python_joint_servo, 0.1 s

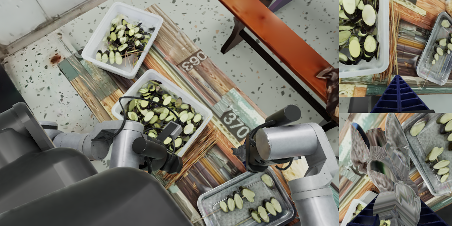R joints -76 -32 65 -75 -73 79 13, 424 -48 162, 8 4 -100, -71 -70 -9, 46. L joints 2 24 -35 -140 10 91 26, 238 74 140, 38 -25 -89, 26 -90 36, 2. Camera 148 -2 930, 22 26 -94, 77 -63 0
right.servo_j([-1.324, -0.553, 1.140, -1.306, -1.265, 1.371, 0.236])
right.gripper.move(0.046)
left.servo_j([0.037, 0.420, -0.616, -2.452, 0.167, 1.589, 0.453])
left.gripper.move(0.002)

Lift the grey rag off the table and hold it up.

right.servo_j([-1.334, -0.590, 1.109, -1.302, -1.288, 1.361, 0.192])
right.gripper.move(0.039)
left.servo_j([0.059, 0.437, -0.689, -2.365, 0.132, 1.465, 0.497])
left.gripper.move(0.000)
